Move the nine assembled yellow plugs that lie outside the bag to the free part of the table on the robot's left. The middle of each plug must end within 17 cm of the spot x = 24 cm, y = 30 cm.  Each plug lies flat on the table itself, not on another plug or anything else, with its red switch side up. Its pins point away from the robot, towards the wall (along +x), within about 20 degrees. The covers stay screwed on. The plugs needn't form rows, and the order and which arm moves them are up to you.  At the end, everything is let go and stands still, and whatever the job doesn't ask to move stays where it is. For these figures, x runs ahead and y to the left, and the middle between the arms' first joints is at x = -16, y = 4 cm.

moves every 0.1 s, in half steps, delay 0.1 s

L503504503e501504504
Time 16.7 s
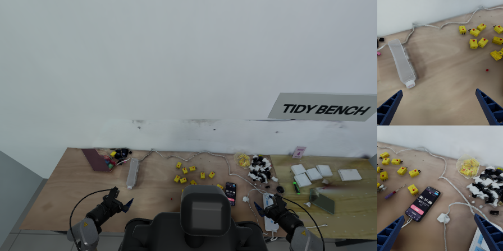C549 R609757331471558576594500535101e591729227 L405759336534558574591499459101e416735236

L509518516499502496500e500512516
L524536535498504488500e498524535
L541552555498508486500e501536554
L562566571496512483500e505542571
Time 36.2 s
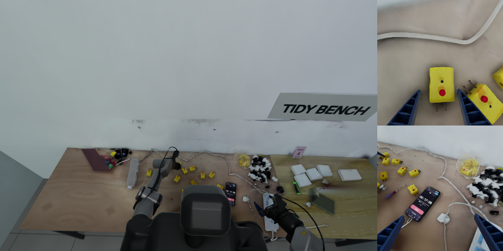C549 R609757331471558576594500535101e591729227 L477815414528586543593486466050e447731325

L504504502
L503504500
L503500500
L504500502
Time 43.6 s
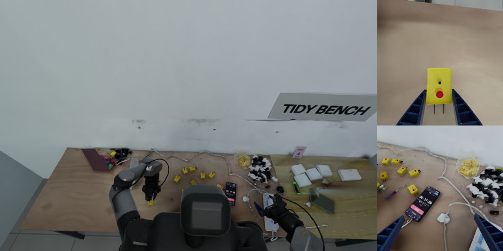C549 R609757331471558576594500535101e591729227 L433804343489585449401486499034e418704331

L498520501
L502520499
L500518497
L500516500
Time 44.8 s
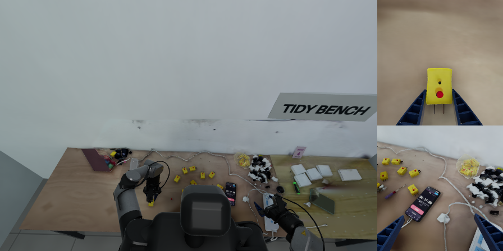C549 R609757331471558576594500535101e591729227 L433812344488586450401486499034e424707333

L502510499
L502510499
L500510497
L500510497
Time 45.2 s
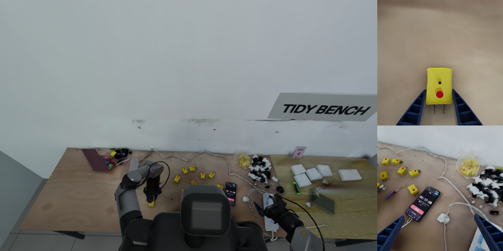C549 R609757331471558576594500535101e591729227 L433813344488586450401486499034e425709333

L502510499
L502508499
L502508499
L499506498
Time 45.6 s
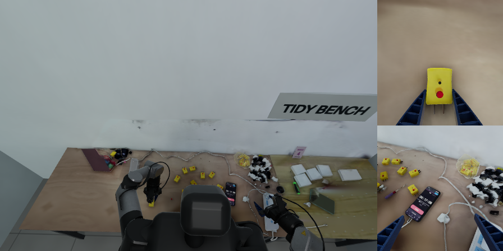C549 R609757331471558576594500535101e591729227 L433815344488586450401486499034e426710333

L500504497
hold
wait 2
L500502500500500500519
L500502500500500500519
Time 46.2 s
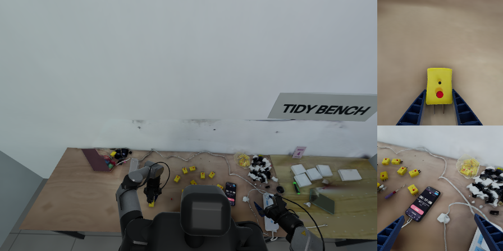C549 R609757331471558576594500535101e591729227 L433815344488586450401486499035e426710332

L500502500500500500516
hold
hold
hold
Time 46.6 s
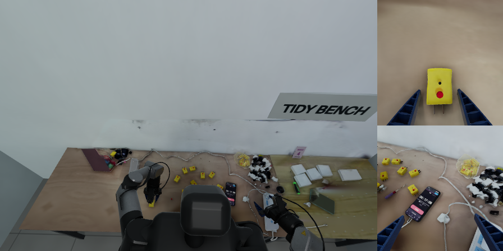C549 R609757331471558576594500535101e591729227 L433816344488586449401486499051e425710332

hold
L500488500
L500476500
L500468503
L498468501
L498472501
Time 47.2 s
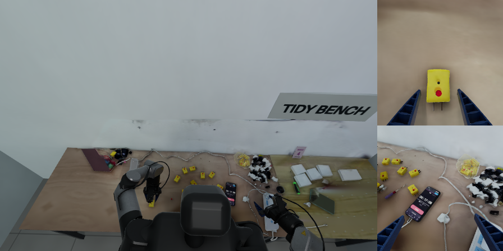C549 R609757331471558576594500535101e591729227 L433811343488586450401486499051e423707333

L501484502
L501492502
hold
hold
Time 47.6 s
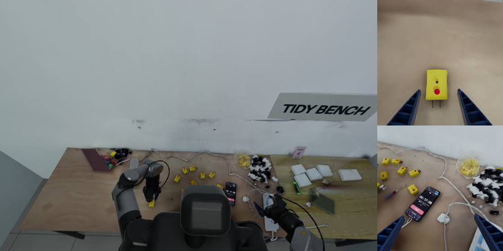C549 R609757331471558576594500535101e591729227 L433809343488586450401486499051e422705333

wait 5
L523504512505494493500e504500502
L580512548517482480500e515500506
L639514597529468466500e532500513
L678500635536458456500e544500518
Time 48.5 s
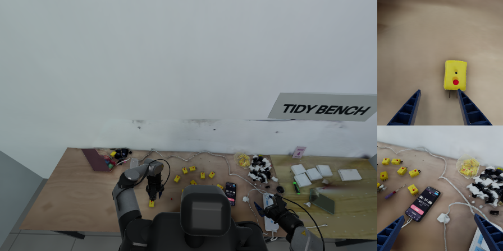C549 R609757331471558576594500535101e591729227 L449811353507591459401501485051e425704334

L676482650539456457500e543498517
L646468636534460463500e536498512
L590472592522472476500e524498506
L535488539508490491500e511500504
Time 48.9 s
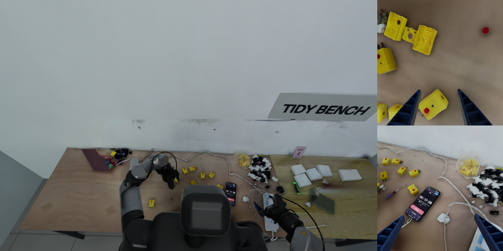C549 R609757331471558576594500535101e591729227 L477806377537592484412530463051e431704336

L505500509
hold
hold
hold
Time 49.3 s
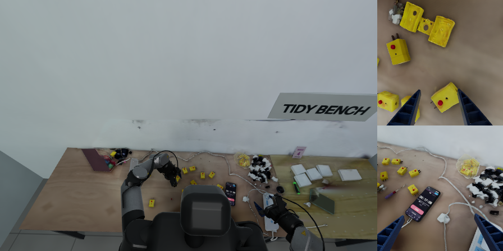C549 R609757331471558576594500535101e591729227 L479805380540591487413532462051e433705337

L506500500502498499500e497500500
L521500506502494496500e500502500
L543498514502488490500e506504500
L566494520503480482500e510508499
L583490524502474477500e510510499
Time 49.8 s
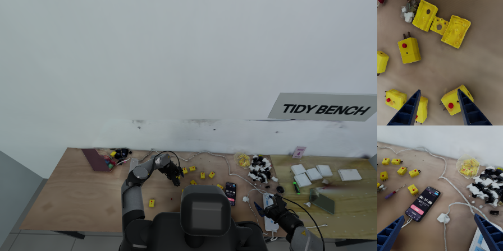C549 R609757331471558576594500535101e591729227 L486805383545589492418538457051e434705337

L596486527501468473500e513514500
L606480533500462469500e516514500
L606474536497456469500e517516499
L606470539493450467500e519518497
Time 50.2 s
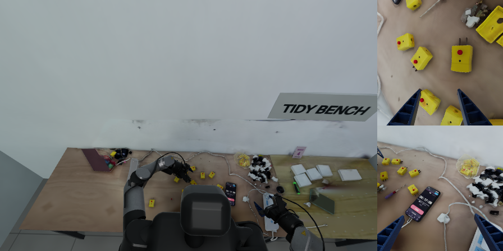C549 R609757331471558576594500535101e591729227 L508800391564576510446554435051e437708337

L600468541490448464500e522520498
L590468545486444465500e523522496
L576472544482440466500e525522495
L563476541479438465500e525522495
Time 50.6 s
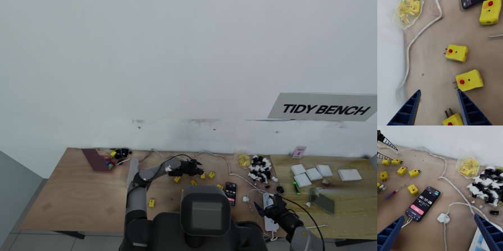C549 R609757331471558576594500535101e591729227 L525794400573562530486556418051e441712336

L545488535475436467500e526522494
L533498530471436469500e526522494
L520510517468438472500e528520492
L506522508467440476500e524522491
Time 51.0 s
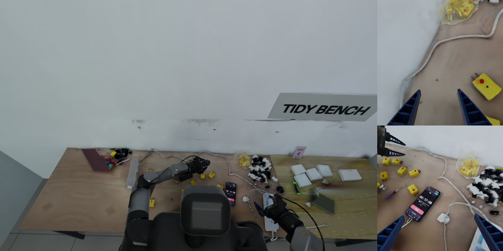C549 R609757331471558576594500535101e591729227 L533791408566553553539537416051e446716335

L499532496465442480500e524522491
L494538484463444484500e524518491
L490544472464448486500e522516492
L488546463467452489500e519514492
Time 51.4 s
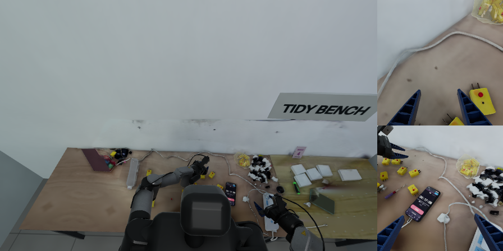C549 R609757331471558576594500535101e591729227 L532799407546561564579505439051e452720333

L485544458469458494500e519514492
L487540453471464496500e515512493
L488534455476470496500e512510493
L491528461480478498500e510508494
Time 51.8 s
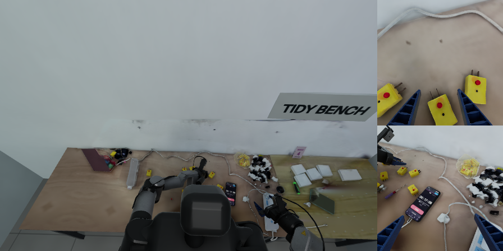C549 R609757331471558576594500535101e591729227 L529807399532572562592493461051e455722332

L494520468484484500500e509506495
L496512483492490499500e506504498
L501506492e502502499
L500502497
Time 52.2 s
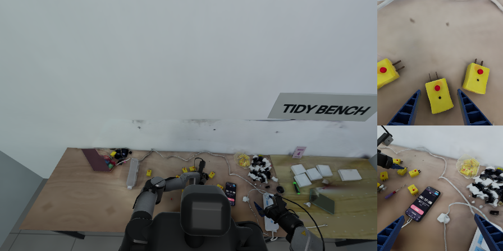C549 R609757331471558576594500535101e591729227 L527810395526577558595489471051e456723331

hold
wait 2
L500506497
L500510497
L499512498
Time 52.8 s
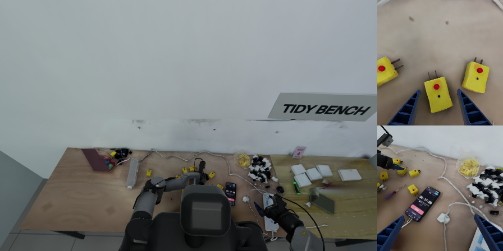C549 R609757331471558576594500535101e591729227 L528811394526577558595489471051e457723331

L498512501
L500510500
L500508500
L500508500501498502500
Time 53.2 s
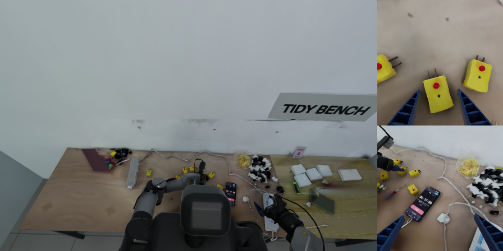C549 R609757331471558576594500535101e591729227 L528813394526577558595489471051e458724330

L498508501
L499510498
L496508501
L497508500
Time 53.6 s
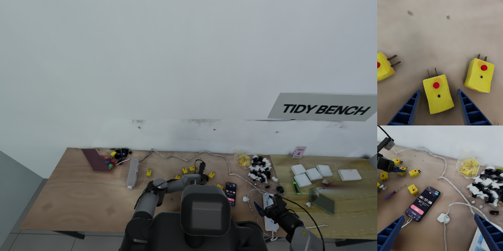C549 R609757331471558576594500535101e591729227 L528814393525577558595490472051e459725329

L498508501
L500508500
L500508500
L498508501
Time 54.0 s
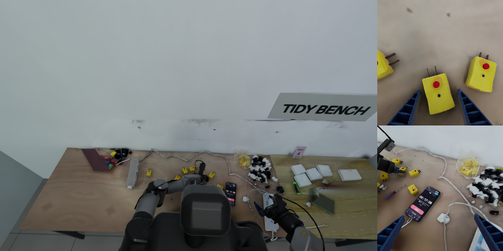C549 R609757331471558576594500535101e591729227 L528816393525577558595490472051e459726328

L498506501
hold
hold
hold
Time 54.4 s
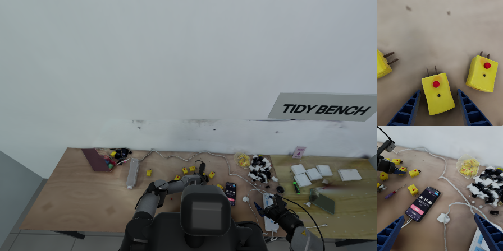C549 R609757331471558576594500535101e591729227 L528816393525577558595490472051e460726328

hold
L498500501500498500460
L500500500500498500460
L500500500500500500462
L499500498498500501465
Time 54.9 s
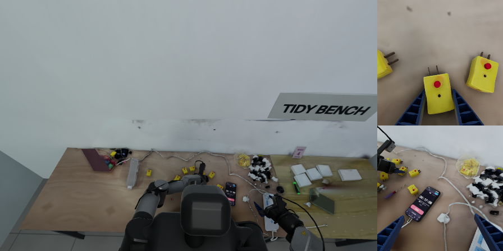C549 R609757331471558576594500535101e591729227 L528816394525577559596490472036e460726328

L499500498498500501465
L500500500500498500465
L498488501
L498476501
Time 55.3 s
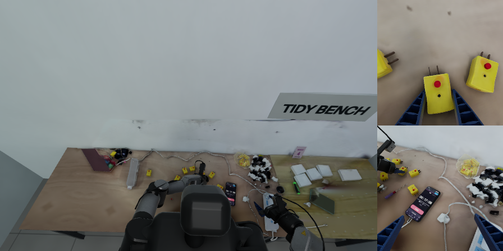C549 R609757331471558576594500535101e591729227 L528816393525577558596490473036e460726328

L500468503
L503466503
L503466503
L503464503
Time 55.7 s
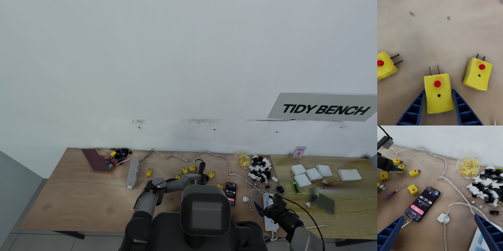C549 R609757331471558576594500535101e591729227 L527811393524578558596490473035e457724330

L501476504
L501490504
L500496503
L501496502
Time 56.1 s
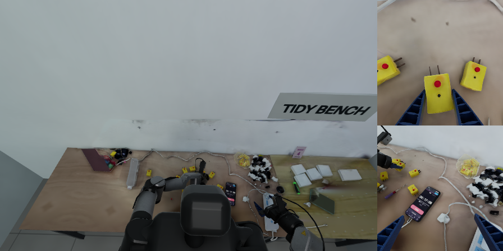C549 R609757331471558576594500535101e591729227 L528808393524577558596490473035e456722331

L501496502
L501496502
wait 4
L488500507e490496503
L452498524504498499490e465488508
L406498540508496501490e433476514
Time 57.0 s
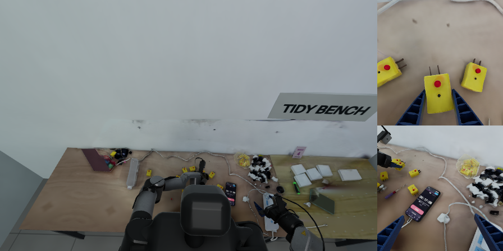C549 R609757331471558576594500535101e591729227 L524807395525577559596489474035e451720332

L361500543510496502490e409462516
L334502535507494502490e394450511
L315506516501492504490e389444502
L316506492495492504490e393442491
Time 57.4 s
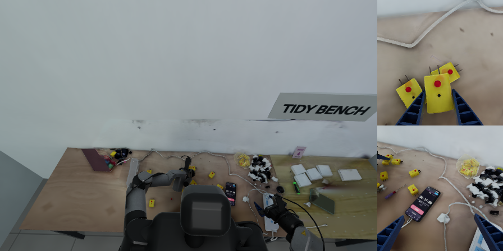C549 R609757331471558576594500535101e591729227 L492807402521574564597491479035e433712334

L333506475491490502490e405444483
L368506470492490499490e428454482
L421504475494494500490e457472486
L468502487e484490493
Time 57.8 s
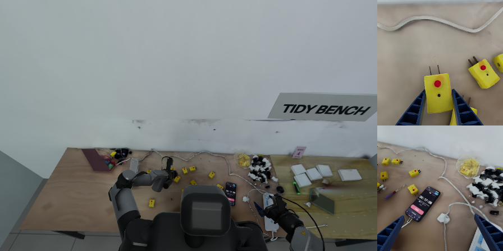C549 R609757331471558576594500535101e591729227 L467808398517577562598490486035e419703332

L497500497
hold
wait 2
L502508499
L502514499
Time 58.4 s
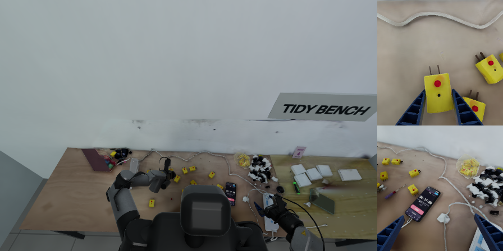C549 R609757331471558576594500535101e591729227 L465808398517577561598490486035e417703331

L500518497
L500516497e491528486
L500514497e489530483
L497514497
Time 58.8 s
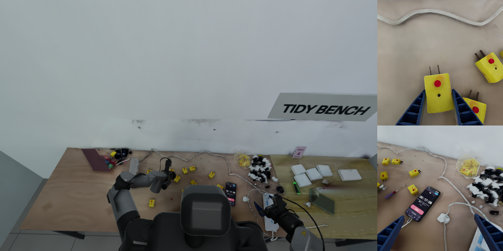C549 R609757331471558576594500535101e591729227 L466811397517577561598490485035e417706330

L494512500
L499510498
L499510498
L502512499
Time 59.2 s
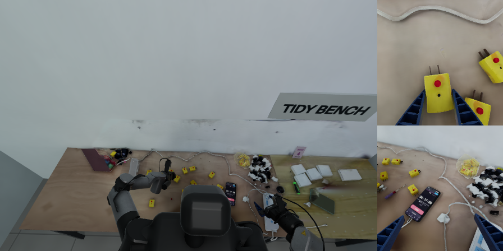C549 R609757331471558576594500535101e591729227 L465812397517577561598490485035e416709328

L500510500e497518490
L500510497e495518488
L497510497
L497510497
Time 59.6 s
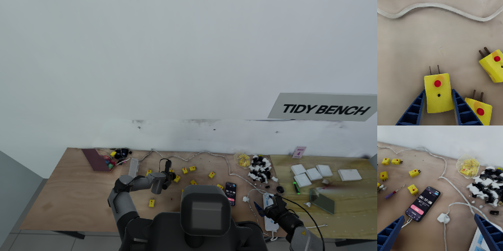C549 R609757331471558576594500535101e591729227 L465814397517577561598490485035e416711327

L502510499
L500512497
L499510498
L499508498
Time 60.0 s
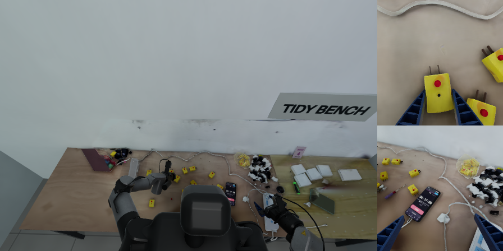C549 R609757331471558576594500535101e591729227 L465816397517577561598490485035e417712327

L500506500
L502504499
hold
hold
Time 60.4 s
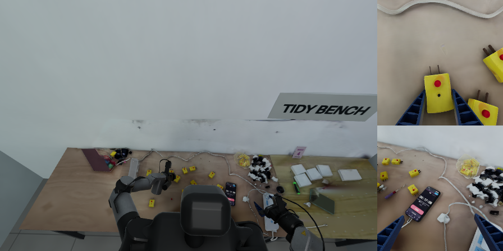C549 R609757331471558576594500535101e591729227 L465816397517577561598490485035e417713327

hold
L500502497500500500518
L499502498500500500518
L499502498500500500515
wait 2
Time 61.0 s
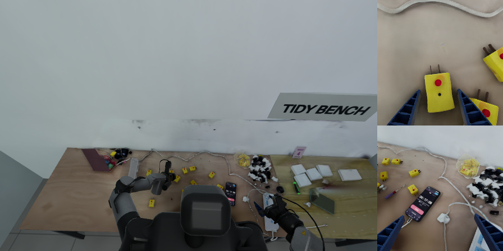C549 R609757331471558576594500535101e591729227 L465816397517577561598490485050e417713327

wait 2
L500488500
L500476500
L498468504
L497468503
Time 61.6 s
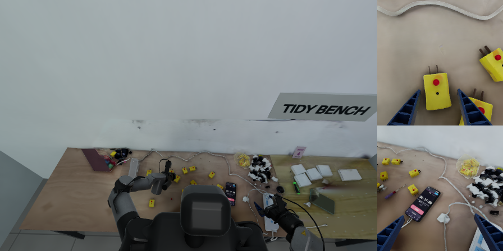C549 R609757331471558576594500535101e591729227 L465814397517577561598490486050e416711327

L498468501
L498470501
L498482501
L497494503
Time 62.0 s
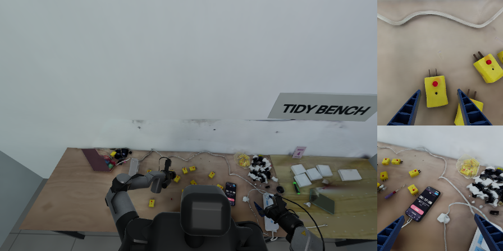C549 R609757331471558576594500535101e591729227 L465807397517577561598490486050e414707328

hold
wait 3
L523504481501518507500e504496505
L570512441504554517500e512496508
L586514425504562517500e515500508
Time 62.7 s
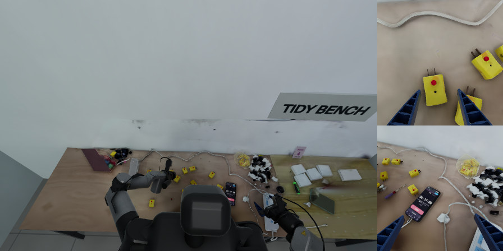C549 R609757331471558576594500535101e591729227 L470808393522577559595497468050e415706328

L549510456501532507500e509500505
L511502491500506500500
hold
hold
